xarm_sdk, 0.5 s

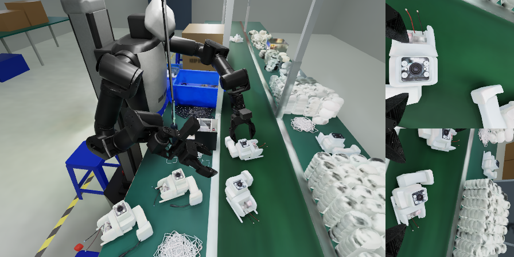R 373 -337 246, 78 21 -59, 28 -96 2, 92. L 528 -35 115, 29 -25 -92, -93 -32 -20, 80. Camera 347 -840 819, -10 78 -62, 99 13 0
right.set_servo_cartesian([373.4, -336.8, 245.5, 177.8, -53.7, 17.9])
right.set_gripper_position(850)
left.set_servo_cartesian([527.9, -35.3, 115.2, -167.8, -19.0, -75.0])
left.set_gripper_position(738)

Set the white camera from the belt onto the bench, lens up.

left.set_servo_cartesian([529.4, -38.7, 104.3, -168.0, -19.1, -74.9])
left.set_gripper_position(741)
